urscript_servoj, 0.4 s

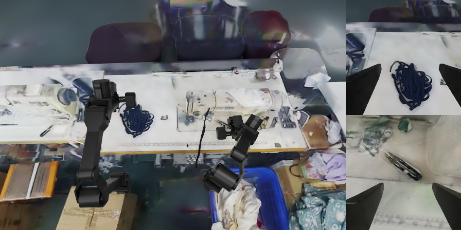R joints -39 79 37 -22 -23 -38, 270 -339 60, 57 5 -82, 8 -100 -1, 73. L joints 0 70 73 -45 -1 -1, 349 209 281, 74 1 -67, 2 -100 0, 86. Camera -118 -40 973, 47 1 -88, -2 -100 -2
servoj([-0.6743, 1.3746, 0.6431, -0.3758, -0.4099, -0.6597]) # right
rq_move(37) # right
servoj([-0.0064, 1.2213, 1.2728, -0.7846, -0.0158, -0.0212]) # left
rq_move(0) # left

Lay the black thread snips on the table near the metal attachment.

servoj([-0.6583, 1.3985, 0.6409, -0.3450, -0.3985, -0.6456]) # right
rq_move(36) # right
